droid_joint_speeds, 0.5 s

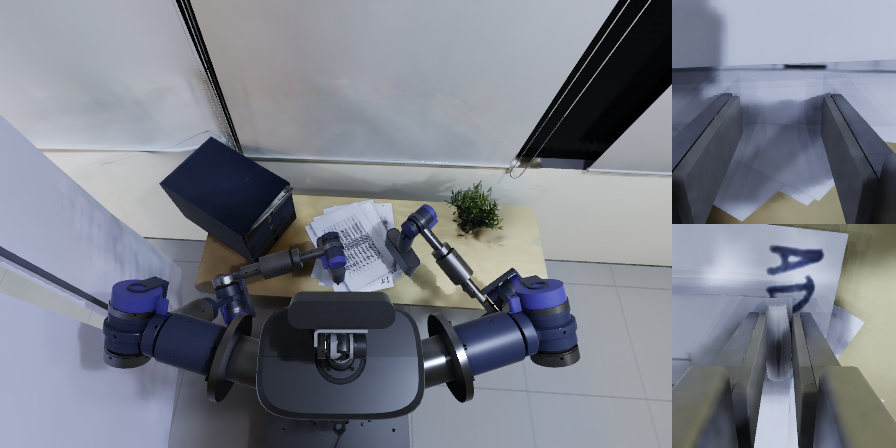R joints 120 -74 -115 -91 29 110 103, 370 -220 40, 0 0 -100, -87 -49 0, 10. L joints 53 100 -31 -72 -28 97 -12, 349 27 21, 0 0 -100, -90 -44 0, 34. Camera -157 3 1420, 45 0 -89, 0 -100 -1

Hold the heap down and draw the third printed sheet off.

[0.03, -0.01, -0.01, -0.04, -0.02, 0.10, 0.02, 1.00, -0.04, -0.04, 0.08, -0.02, -0.09, -0.03, -0.06, 0.63]
